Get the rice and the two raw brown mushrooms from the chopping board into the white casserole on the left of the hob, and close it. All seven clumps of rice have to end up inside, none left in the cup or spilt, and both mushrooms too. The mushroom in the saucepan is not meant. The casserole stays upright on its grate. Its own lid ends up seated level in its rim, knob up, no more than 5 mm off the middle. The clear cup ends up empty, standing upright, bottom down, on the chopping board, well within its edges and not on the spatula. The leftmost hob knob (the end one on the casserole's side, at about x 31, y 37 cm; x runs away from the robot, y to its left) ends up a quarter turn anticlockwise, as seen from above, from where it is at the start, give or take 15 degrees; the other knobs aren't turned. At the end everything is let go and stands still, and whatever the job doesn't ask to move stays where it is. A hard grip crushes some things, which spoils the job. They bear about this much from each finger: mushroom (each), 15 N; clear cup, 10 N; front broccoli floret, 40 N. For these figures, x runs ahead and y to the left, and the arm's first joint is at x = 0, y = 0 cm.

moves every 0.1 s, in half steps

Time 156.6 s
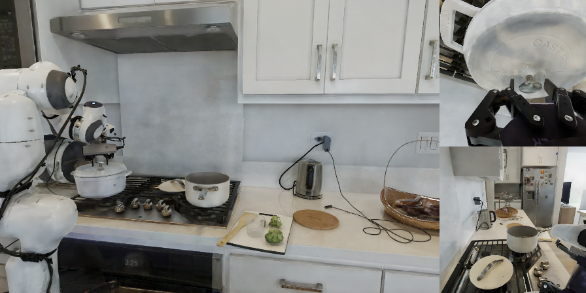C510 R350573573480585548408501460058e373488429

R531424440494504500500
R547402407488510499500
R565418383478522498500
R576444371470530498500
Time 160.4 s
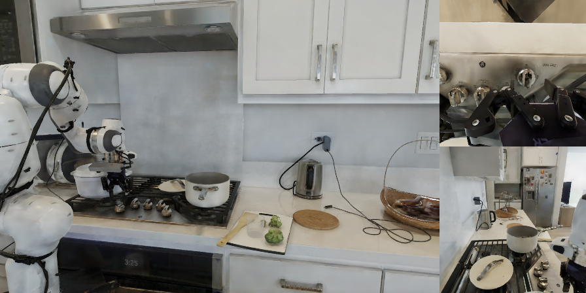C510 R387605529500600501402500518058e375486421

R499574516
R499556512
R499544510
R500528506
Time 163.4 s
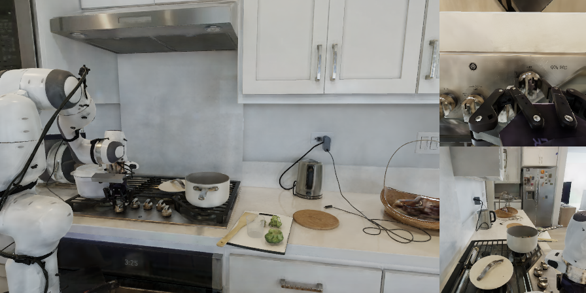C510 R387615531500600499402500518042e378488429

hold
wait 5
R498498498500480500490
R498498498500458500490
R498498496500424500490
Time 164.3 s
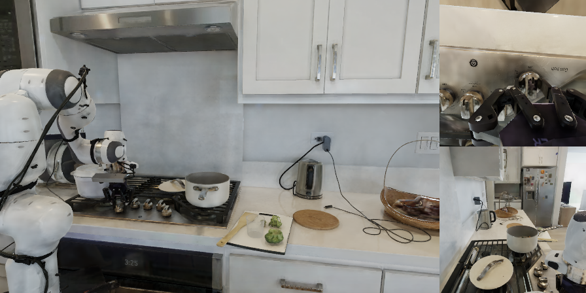C510 R387615531501600499400501507042e378488430

R498498496502402502490
R498498496502388504490
R498498496502382504490
R500498496502380504490
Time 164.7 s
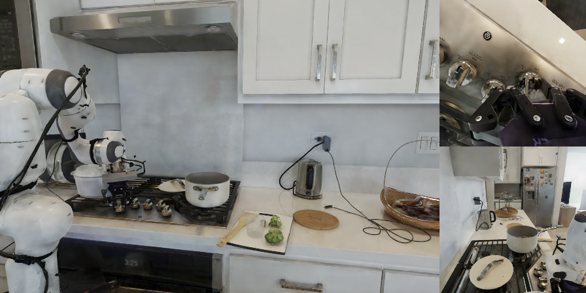C510 R387615531502600499411501454042e378488430

R500498496502380504490
R500498496502380504490
R500498496502380506490
R500498496502398506490
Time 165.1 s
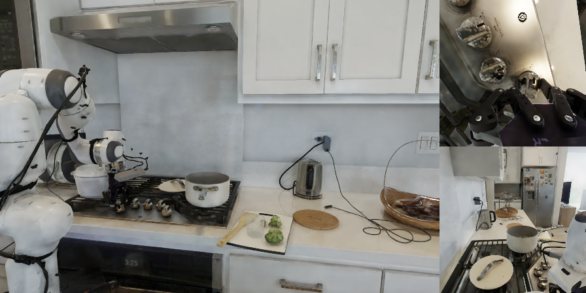C510 R387615531502600498452500412043e377488429

R500498498502414506490
R500500498504444506490
R500500498504468506490
R500500498504484506490
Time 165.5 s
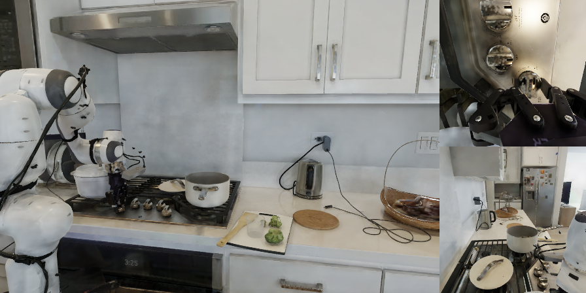C510 R387615531503600498478499402043e377488429

R500500498504492506490
R500500498504494506514
R500500498504494506513
R500500498504496504513
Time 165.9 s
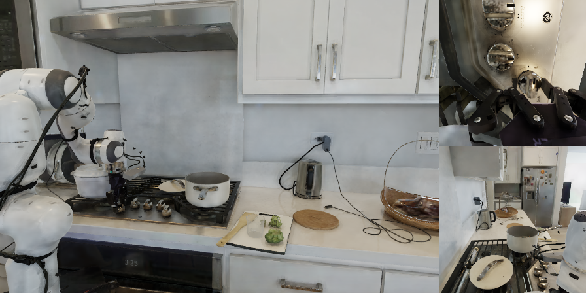C510 R386615531501600498481499402052e377488429

R502500498504498502508
R506500498
R506500500
R506500502
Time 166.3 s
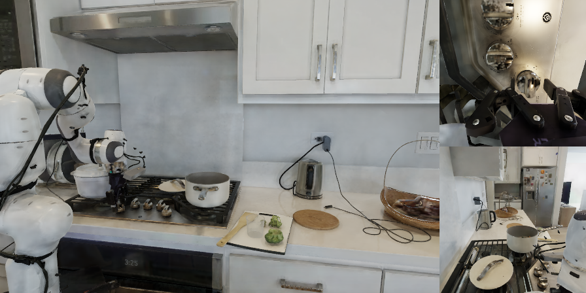C510 R387615530500600499481499402056e377488429

R504500502
hold
hold
R500470502
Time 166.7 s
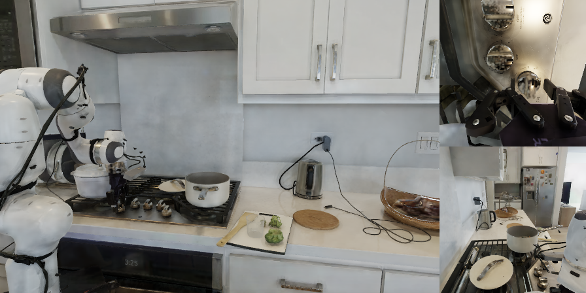C510 R387615530500600500481500402056e377488427

R500438502
R496394478
R490360451
R489362437
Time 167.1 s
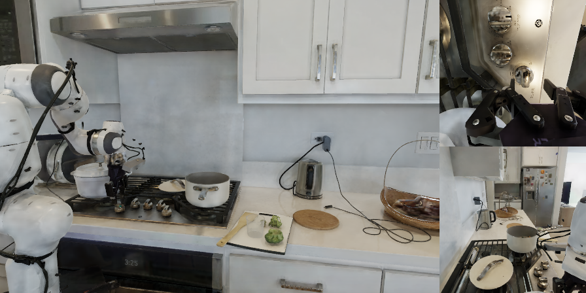C510 R387602528500600501481501402056e374486420

R487380433
R488424447
R491466463
R494494477494498502500
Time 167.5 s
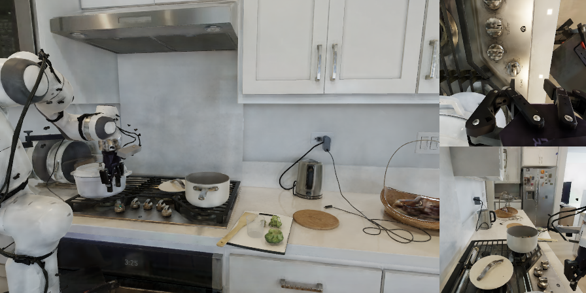C510 R386589522501600503481503402056e370486407

R493506487492498503500
R493508491492500503500
R494504496494500504500
R494502500
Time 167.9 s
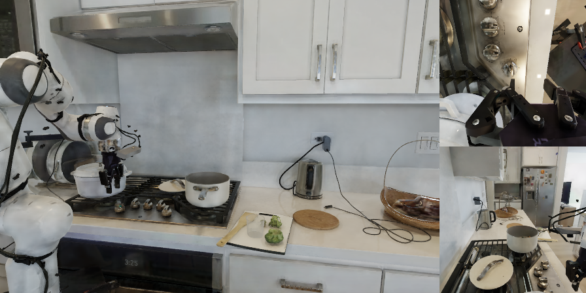C510 R386590520500600501481501402056e370486406

R496500502
R496498504
R498498506
R500496506
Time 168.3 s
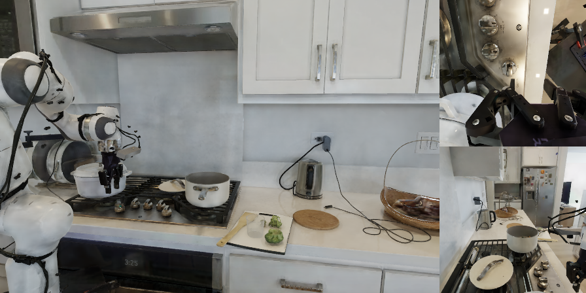C510 R385590520500600500482500402056e370486407

R502498504
hold
hold
hold
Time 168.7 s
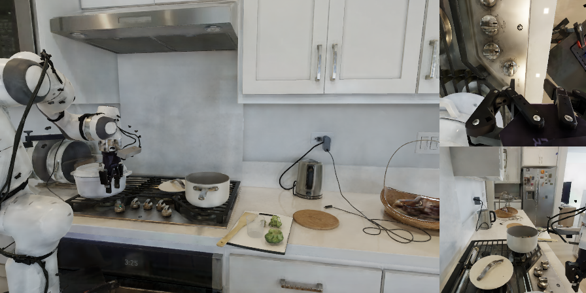C510 R385590521499600500482500402056e370486407

hold
hold
hold
hold
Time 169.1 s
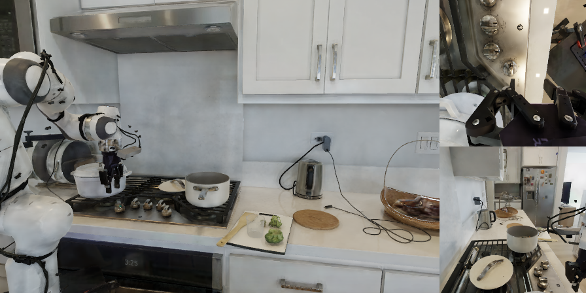C510 R385590521499600500482500402056e370486407

hold
hold
hold
hold
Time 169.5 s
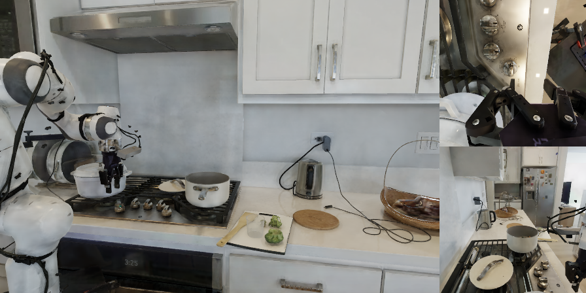C510 R385590521499600500482500402056e370486407

hold
hold
hold
hold
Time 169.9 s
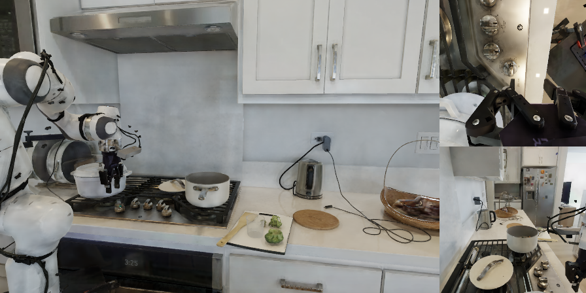C510 R385590521499600500482500402056e370486407

done
